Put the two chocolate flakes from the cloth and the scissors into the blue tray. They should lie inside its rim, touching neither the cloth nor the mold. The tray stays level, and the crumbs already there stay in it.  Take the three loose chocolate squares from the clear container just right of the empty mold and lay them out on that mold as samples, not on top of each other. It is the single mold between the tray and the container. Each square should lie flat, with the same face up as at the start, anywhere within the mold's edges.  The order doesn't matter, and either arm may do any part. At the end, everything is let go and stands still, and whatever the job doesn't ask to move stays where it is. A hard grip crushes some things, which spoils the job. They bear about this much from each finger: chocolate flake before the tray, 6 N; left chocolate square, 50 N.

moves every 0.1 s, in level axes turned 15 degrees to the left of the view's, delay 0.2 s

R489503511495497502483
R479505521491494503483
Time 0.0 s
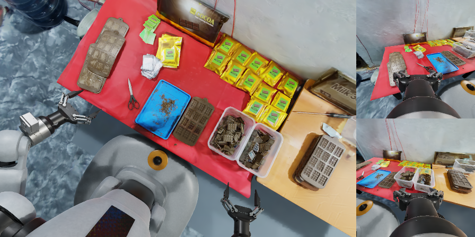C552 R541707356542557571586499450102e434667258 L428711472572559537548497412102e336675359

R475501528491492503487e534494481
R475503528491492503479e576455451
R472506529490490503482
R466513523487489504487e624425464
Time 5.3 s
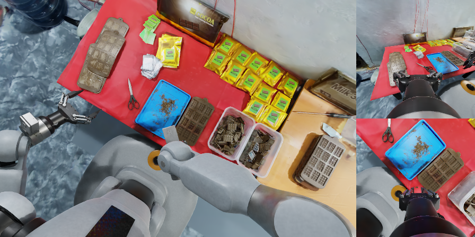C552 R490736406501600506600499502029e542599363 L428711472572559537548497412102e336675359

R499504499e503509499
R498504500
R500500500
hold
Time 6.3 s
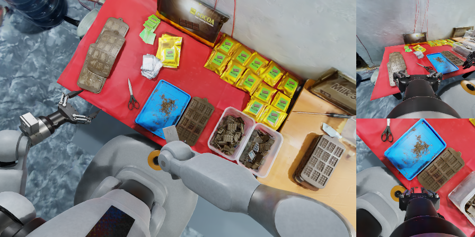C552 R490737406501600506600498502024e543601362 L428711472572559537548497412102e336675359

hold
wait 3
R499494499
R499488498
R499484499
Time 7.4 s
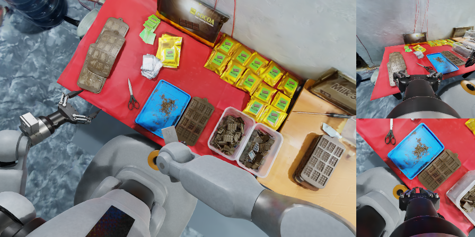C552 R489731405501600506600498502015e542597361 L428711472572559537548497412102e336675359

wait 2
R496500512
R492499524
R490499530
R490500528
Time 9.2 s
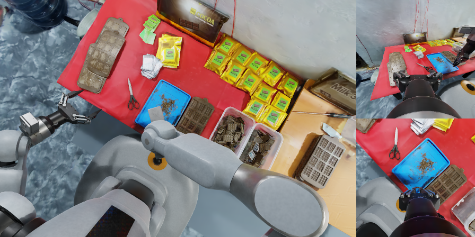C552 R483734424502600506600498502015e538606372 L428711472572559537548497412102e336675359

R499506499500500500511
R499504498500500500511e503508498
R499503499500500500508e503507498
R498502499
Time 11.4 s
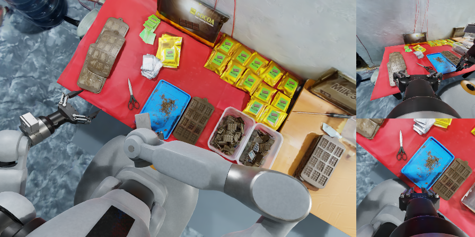C552 R470731421503600506599498488033e539622371 L428711472572559537548497412102e336675359

R494500499
R495500499e499512499
R497500499e500511498
R498501499
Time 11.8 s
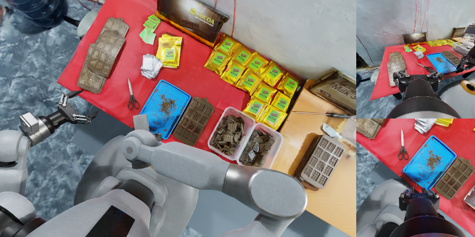C552 R469731421503600506599498488033e539625371 L428711472572559537548497412102e336675359

R499500499
hold
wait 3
R500506500500501500486
R499512500500500500486
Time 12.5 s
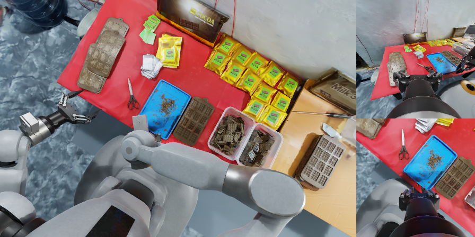C552 R468731420502600506599499488033e539628371 L428711472572559537548497412102e336675359

R499514499499500500489
R499512498
R500509500e500513498
R500507500e500512497
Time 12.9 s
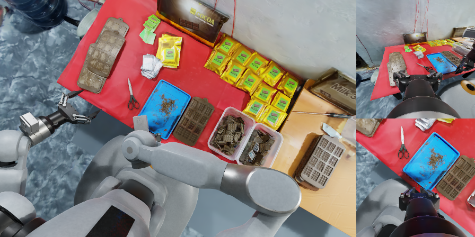C552 R468735420502600506599498488019e539630371 L428711472572559537548497412102e336675359

R500504503
R501502506
R501501505500500500489
R499501502500500500489
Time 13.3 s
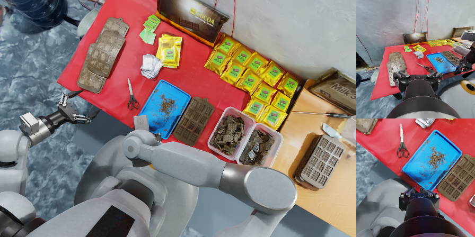C552 R468737421502600505599498488019e539633370 L428711472572559537548497412102e336675359

R499500501500500500493
hold
hold
hold
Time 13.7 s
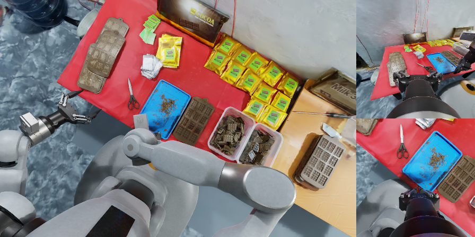C552 R468737421502600505599498488006e538633371 L428711472572559537548497412102e336675359

hold
R500494500
R500488500
R501484501
R502484500
R502490500
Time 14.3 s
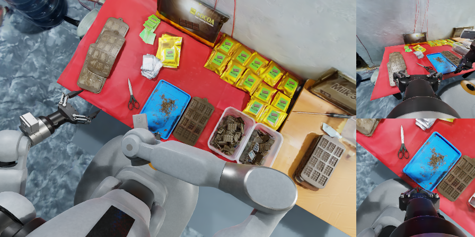C552 R467734421502600505599499488006e539632371 L428711472572559537548497412102e336675359

R501495501
hold
hold
hold
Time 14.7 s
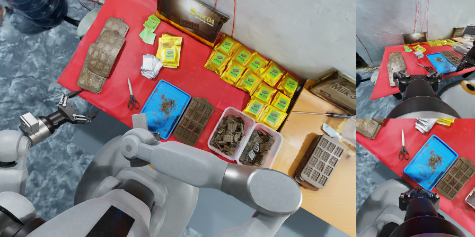C552 R468731421502600505599498487006e539629370 L428711472572559537548497412102e336675359

R508499507
R516499514
R520499519
R517499517
R511500511
R508503508
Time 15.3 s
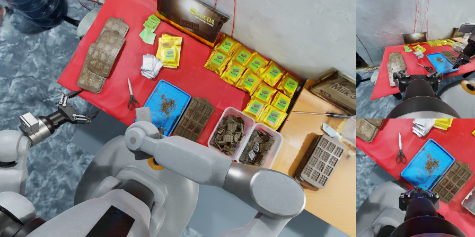C552 R473731427502600505599498488006e540628370 L428711472572559537548497412102e336675359

R507506507
R507507505
R504508502
R502508500
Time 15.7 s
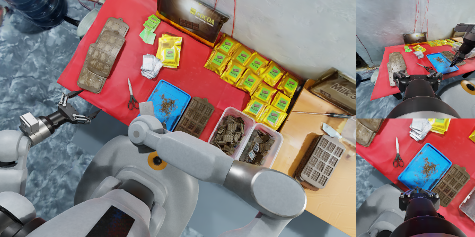C552 R476732430503600506599498488006e540628370 L428711472572559537548497412102e336675359

R501508500
R500507499
R500507499
R500507499
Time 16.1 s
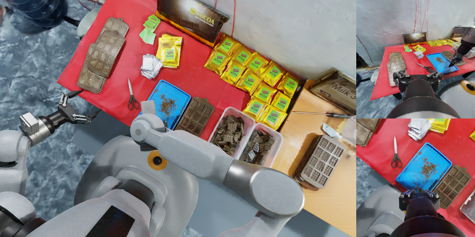C552 R477734430503600506599498487006e540630370 L428711472572559537548497412102e336675359

R499506499500500500511
R499504498500500500511
R499502498500500500509
R499502499
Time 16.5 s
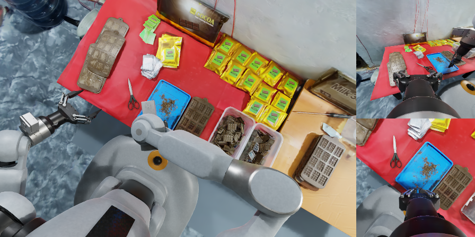C552 R477736430503600506599498487011e540631370 L428711472572559537548497412102e336675359

R499502499
R499502499
R500501499
hold
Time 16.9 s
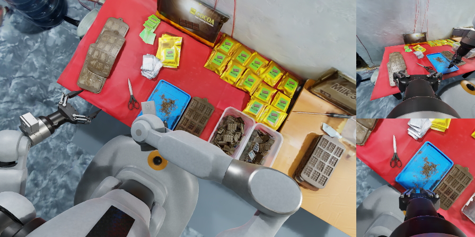C552 R477736430503600506599498488017e540630369 L428711472572559537548497412102e336675359

hold
R510479495500502500500
R520458491501505500500
R533449491503506499500
R537452488503506499500
R537465487502505499520
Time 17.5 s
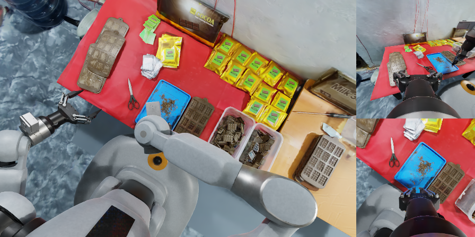C552 R483724426502600506598499482017e544623362 L428711472572559537548497412102e336675359

R534475489502504499520e511471468
R531481487501504500514e509473470
R522487491
R523492491500502499520
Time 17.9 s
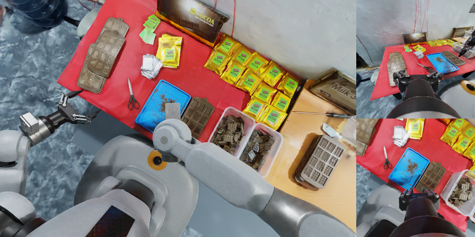C552 R496714421503600507597499475036e550614349 L428711472572559537548497412102e336675359

R527493487500502499520
R532492486501504499515
R532495486501504500500e504486469
R533497485501503500500e502486470
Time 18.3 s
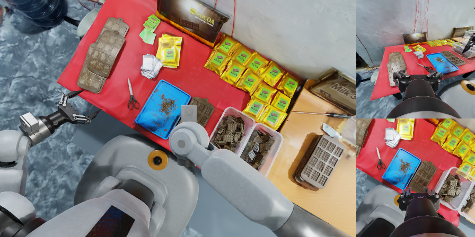C552 R507711416504600508596498471055e552610339 L428711472572559537548497412102e336675359

R530498487
R529499487500503499500
R531500486501504500500
R524499491501503500500e499487483
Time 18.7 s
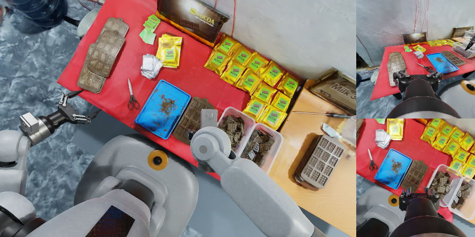C552 R518711411504600508595498468056e553606328 L428711472572559537548497412102e336675359

R523499490500503499500e496475490
R529499489
R534499487500503498500
R530499487500504499500
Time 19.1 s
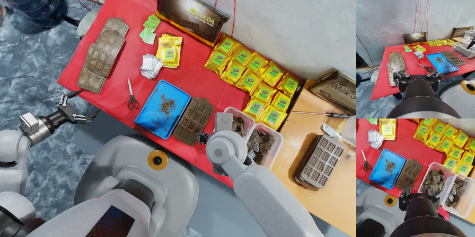C552 R527712407504600509594499465056e552601322 L428711472572559537548497412102e336675359

R519499492
R516499494e495482498
R515498495500501499500e495483499
R516498494
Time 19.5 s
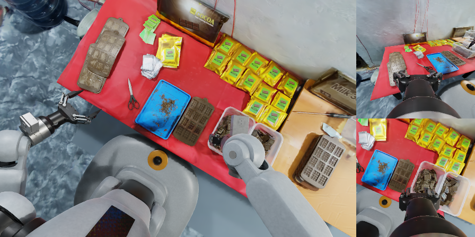C552 R535712403504600509593500462056e550594319 L428711472572559537548497412102e336675359

R513498496
R510499496501501500500e494484502
R509499497e493481505
R510498496
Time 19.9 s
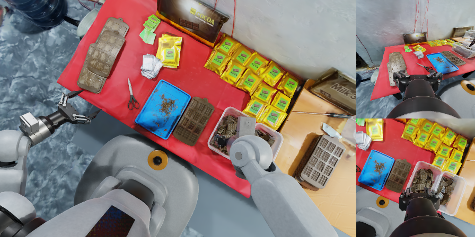C552 R539712401504599510592500461056e549590319 L428711472572559537548497412102e336675359

R507498499
R506498499500501499500e493484509
R506498498e491479512
R509498497
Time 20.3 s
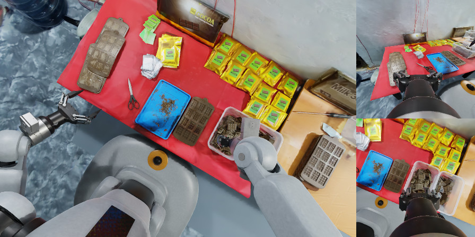C552 R541713400505599510592500460056e547585320 L428711472572559537548497412102e336675359

R506498499
R503498500e497494504
R501498501e497494504
R502498501
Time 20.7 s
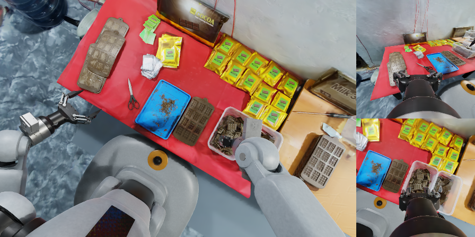C552 R543712399505599510592499460056e545581323 L428711472572559537548497412102e336675359

R501498501
R501498501
hold
hold
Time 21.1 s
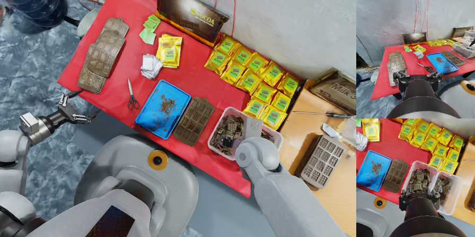C552 R543712399506599509592499460056e545580323 L428711472572559537548497412102e336675359

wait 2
R500505499500500500494
R500510498500500500494
R499512497500500500495e496493515
R498512497e494489519
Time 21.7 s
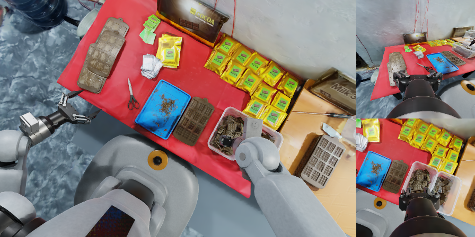C552 R543713400506599510592498460052e545579324 L428711472572559537548497412102e336675359

R501507496
R500505498
R500503500500500501474e494491514
R499503500500500501474e491488517
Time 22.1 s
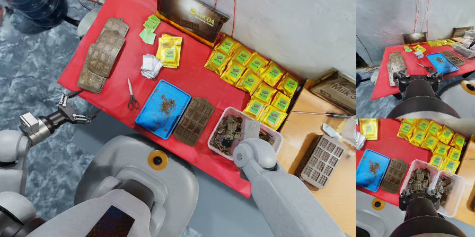C552 R543716399506599510592498460051e543577329 L428711472572559537548497412102e336675359

R503501498499500499482
R502501498499500499489
R501495499500500500489
R501488499500500500489
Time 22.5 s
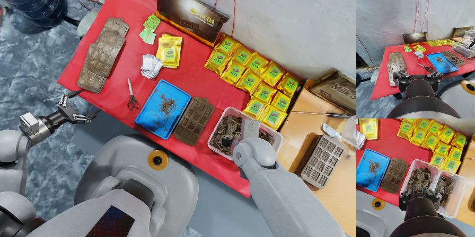C552 R543717399506599510592498460037e541574332 L428711472572559537548497412102e336675359

R499484500
R498485500e486480506
R499491500e488484508
R502496499
